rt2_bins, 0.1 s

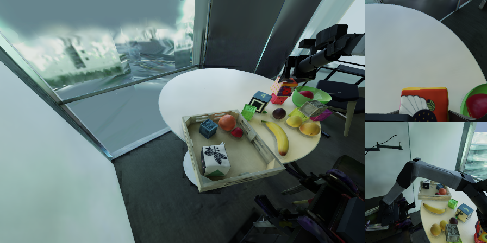R 470 -359 132, 53 -49 -69, -67 -74 0, 74. Camera 307 422 423, 58 -39 -72, -56 -83 0

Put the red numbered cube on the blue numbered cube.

0 128 128 129 128 128 128 0
